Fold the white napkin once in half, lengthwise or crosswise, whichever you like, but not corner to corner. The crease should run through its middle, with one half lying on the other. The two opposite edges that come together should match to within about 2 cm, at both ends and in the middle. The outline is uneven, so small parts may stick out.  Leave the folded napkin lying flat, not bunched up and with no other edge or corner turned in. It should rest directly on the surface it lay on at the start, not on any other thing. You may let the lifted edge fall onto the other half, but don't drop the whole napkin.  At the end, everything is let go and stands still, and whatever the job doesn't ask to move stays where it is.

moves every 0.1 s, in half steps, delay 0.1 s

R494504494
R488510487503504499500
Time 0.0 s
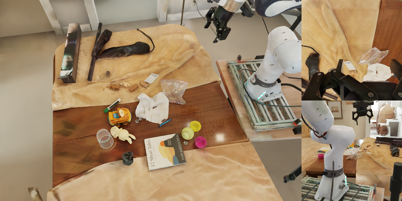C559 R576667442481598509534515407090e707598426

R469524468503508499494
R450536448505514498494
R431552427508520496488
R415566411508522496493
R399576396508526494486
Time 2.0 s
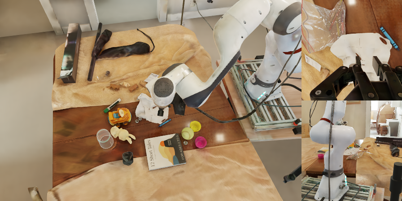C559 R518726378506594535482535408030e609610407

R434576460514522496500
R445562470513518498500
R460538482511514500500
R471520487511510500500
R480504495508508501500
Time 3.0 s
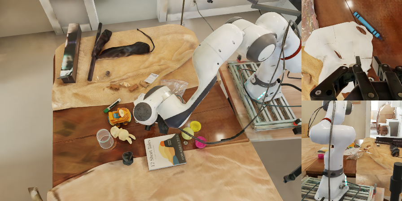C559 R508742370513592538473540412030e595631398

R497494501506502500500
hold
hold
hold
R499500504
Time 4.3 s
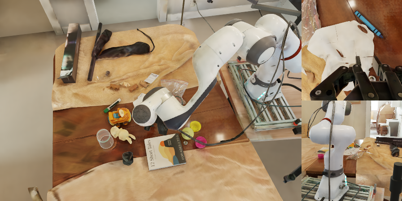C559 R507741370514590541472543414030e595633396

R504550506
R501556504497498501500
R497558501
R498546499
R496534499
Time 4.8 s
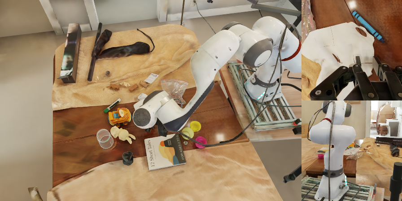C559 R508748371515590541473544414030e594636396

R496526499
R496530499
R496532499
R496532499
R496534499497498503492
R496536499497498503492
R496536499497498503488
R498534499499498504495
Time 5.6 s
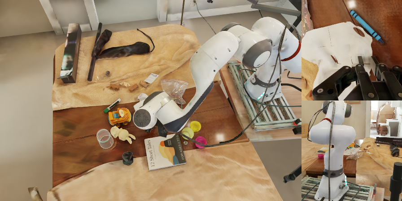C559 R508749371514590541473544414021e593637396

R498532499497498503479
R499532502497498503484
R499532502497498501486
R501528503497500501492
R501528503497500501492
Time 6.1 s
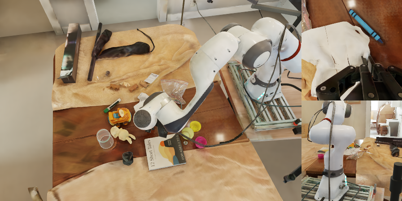C559 R508750370514590541473544414009e593637396

R501528503497498501492
R500524500
R500518500496498501492
R500506494494498498492
R500494489491498495492
R500480483488498492492
R498464476487496489492
R499452474484496486492
R501444473483494483492
R504446476483494483492
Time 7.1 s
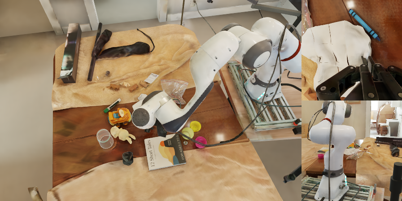C559 R507746368515591539475542412009e593637396

R505448480484492484492
R508458484486494486492
R509466486487494489492
R511476487489496490492
R512480489491496490492
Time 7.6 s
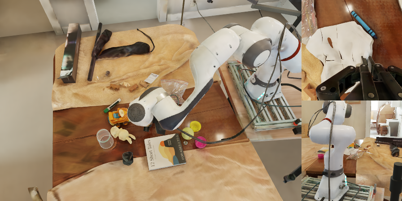C559 R506741367518592536479539410009e593637396

R512482491491498490492
R512482491490498492492
R510484491492498493492
R508484494494498494492
R506486496
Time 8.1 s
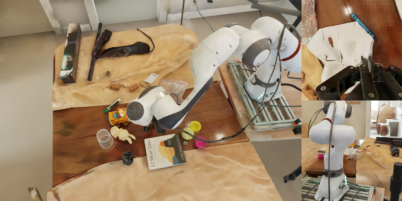C559 R507740366520592534480537409009e593637397

R505490498
R503496499
hold
hold
hold
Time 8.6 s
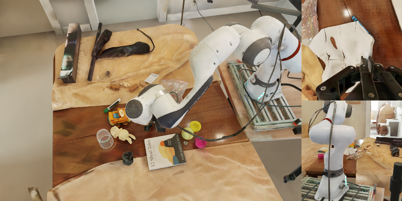C559 R507738365521592532482536409009e593636397

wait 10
R499496497
R498494493
R497482490496500501492
R498472489491500501492
R499462502479498499492
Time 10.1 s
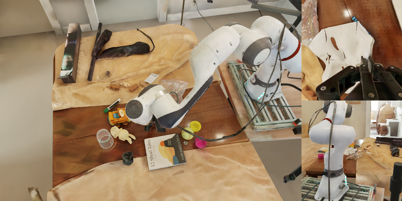C559 R508738365521592532482536409009e593635398

R500458517469496498492
R502460541460494499492
R506466560456492499492
R511474570451492500492
R519480572451490502492
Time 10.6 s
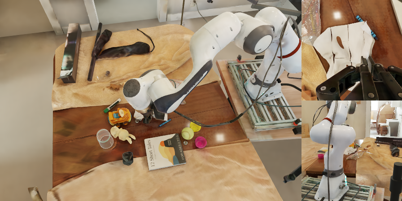C559 R506732371522596515484519403009e595628407

R520486569450490504492
R521488567450488504492
R520496562449488505492
R517502559451488508492
R514514556450488510492
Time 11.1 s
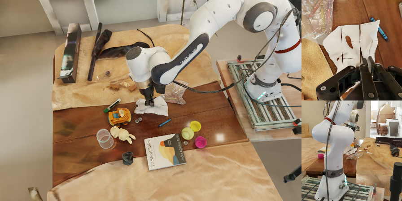C559 R508731386523596483489485402009e599619426

R511522553449488512492
R507532547449490512492
R502540541449492514492
R496546530450492514492
R490552522452494515492
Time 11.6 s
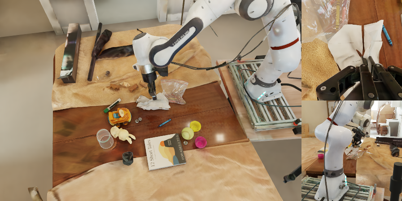C559 R511736397521588458496458409009e601619440

R487548512459496515492
R483544505466498513492
R483532500474498512492
R480520495481498510492
R479510493488500509492
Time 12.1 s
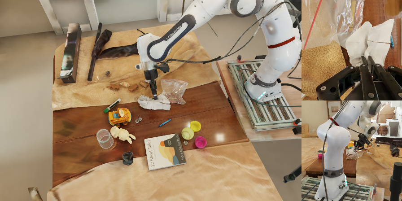C559 R513744401519578441501440420009e600626450

R475500491491502507492
R475496493495502507492
R474496495495502507492
R475498498495502507492
R479498499496502505492
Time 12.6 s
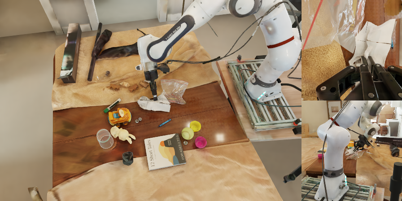C559 R512745400517577438502437422009e600627452

R485502499
R492502499
R496502499
hold
hold
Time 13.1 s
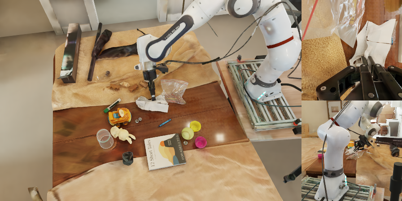C559 R510745400516576437503436423009e599629452

hold
hold
hold
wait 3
R502498501501500498522
R502498501501500498522
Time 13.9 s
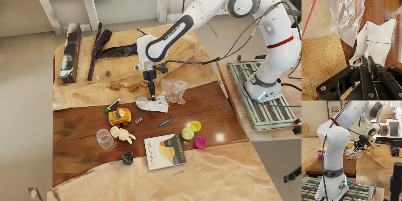C559 R510745400516576437503436423009e599629452

R501496503501500498521
R501494503501500498512
R500484511506500500500
R500476519511500498500
R498450529522500497515
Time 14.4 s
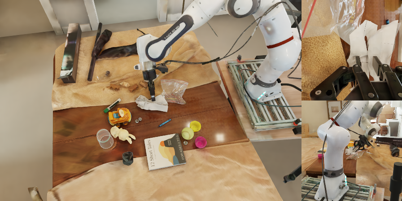C559 R509744400515576437503436423030e600628452

R499428540532500494515
R503406539542500494540
R506390536549500492537
R512384526552500491540
R517386519552500491540
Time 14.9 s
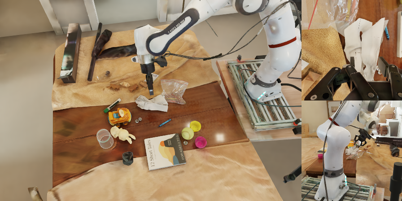C559 R506731404515585449503448414055e603620447

R518410515543500492531
R517434517534502493522
R515466518524502493513
R514490522517502493500
R512502521513502494500
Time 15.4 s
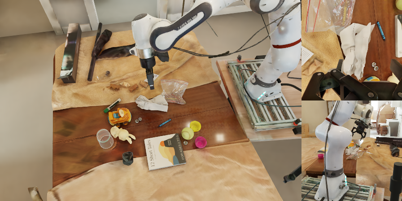C559 R507715404516593466503465406090e608610438

R510506519511502493500
R509504516509502493500
R511504512509502493500
R506502508508502496500
R501500504
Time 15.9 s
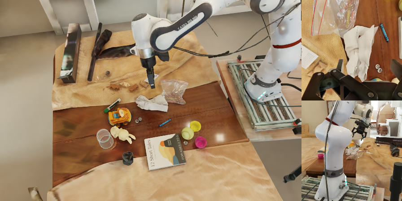C559 R508716406518593469502468405090e608610437

hold
hold
hold
hold
hold
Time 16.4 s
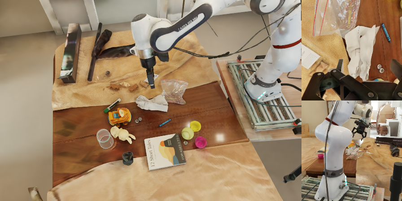C559 R508716406518594470501470405090e608610437

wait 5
R503508491499502502495
R505518480501504503495
R506542460504508508485
R506562441504512512489
R508580431507514517480
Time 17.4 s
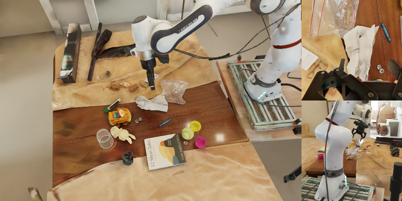C559 R508719404517594471500470405079e608610436

R512588430507516517489
R511592438509516518479
R510594446509516518488
R506590460509516518490
R503586467507514515500
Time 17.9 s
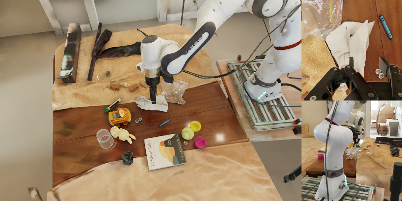C559 R510734391506596473495474404053e607610431

R499570478504512512500
R496554488503508510500
R493534495502506507460
R494520500500504506460
R494512498501504504460
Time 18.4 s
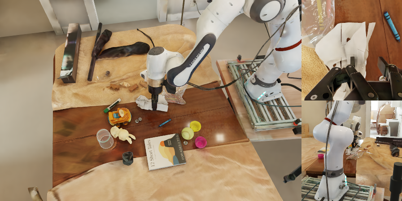C559 R511743387500597476491476403045e605612429

R494512498501504504460
R497512497501502504469
R497512497501502504479
R499510497501502503488
R499508497499502502490
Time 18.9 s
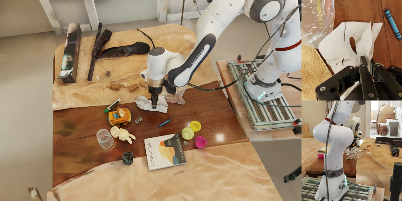C559 R510744387498597476491476403011e604612429

R498506499500500500490
R498504499500500500490
R498504499
hold
hold
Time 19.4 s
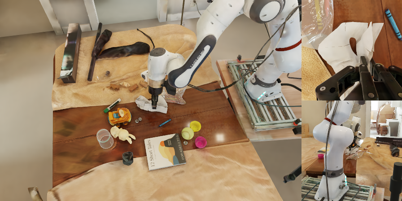C559 R510744387498597476491476403011e604613428

hold
R499500497509500499490
R498498493518500498490
R498496482540500495490
R499492474558500493490
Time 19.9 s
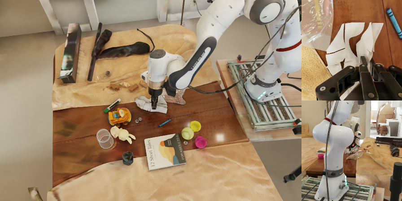C559 R510745387497598481491481402011e604613425

R499490466574500490490
R499488460580502490490
R495494460584502490490
R487498466586504490490
R480506472584504491490
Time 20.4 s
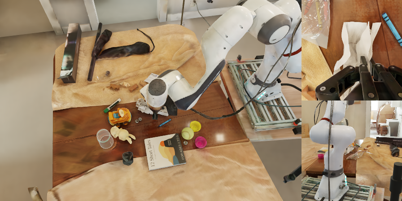C559 R512744380502596527492528404011e603617404

R477510475581504493490
R476512483562504492490
R479512488547504493490
R482508498525506494526
R485500505513506494526
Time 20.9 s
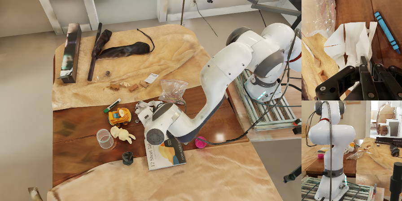C559 R510746375503576565493565425011e599635384

R489494507504506495525
R497490508502504494517
R502490505501504492508
R508492503501504492500
R508496501499502491500
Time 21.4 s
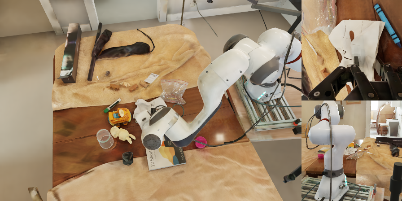C559 R508745375504572569491569428036e598641382

R507500498498500493500
R507504498496500494500
R505504498496500494500
R504504499
hold
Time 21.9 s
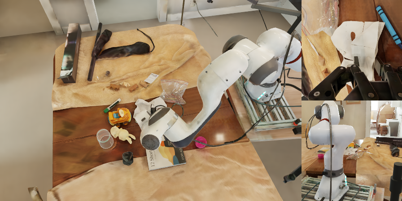C559 R508745375506572569493569428036e598642382

R501494492489500500500
R502486484483498500500
R498466470463494502500
R497448461444492503500
R503424463429490502500
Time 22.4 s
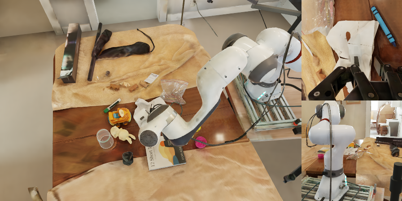C559 R507745372507579561494561421036e597639386

R510406472423488502500
R522400497420488504495
R532404518420488504495
R542426549420488504494
R547446572422488504500
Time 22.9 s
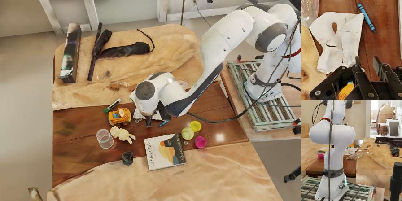C559 R503730366505599514500515401032e601620404

R547470582428490506500
R547488582436490507500
R544500562455494507500
R538504541470496506500
R532504518485498505500
